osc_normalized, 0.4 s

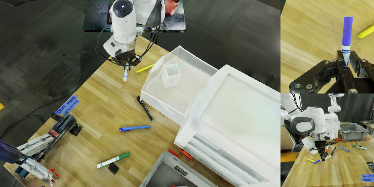R 485 -23 73, 0 0 -100, 13 99 0, 14. Camera 1053 33 906, -46 1 -89, 0 100 1

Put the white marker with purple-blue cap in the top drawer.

[0.002, -0.001, 0.001, 0.000, 0.000, 0.000, 0.99]
